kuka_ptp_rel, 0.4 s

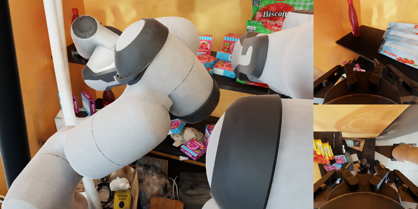R joints 0 -40 1 -153 0 113 46, 332 -215 771, 0 0 -100, -100 0 0, 85. L joints -82 49 103 -139 -97 154 11, 543 452 805, 66 41 -63, 52 -86 -1, 62. Camera -328 -134 1264, 78 29 -55, 35 -94 0

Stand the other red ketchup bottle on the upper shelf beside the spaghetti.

L: PTP_REL {A1 1.30, A2 -0.97, A3 -4.77, A4 -1.80, A5 -9.11, A6 0.59, A7 8.28}
L: GRIP(61.9)
